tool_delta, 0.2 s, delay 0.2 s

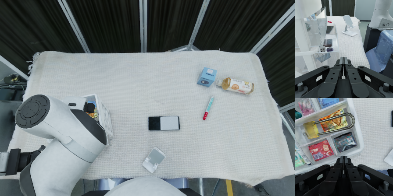R -214 621 91, 0 100 1, 100 0 -10, 1. L -373 751 6, 94 34 9, 10 0 -100, 1. Camera 851, 1 93 36, 100 -1 0

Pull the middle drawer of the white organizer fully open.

R498503507499499500499 L502534506494500502499
